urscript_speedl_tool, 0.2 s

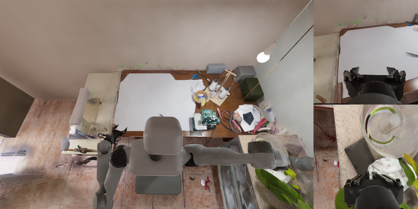R 797 1189 81, 29 96 -5, 96 -29 -3, 10. L -347 1226 426, 25 57 79, 96 -2 -29, 89. Camera 1427, -2 88 47, 100 2 0

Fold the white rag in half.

speedl(in_tool([0.000, -0.008, 0.008, 0.00, 0.00, 0.00]), a=5) # right
rq_move(255) # right
speedl(in_tool([0.000, 0.000, 0.000, 0.00, 0.00, 0.00]), a=5) # left
rq_move(0) # left
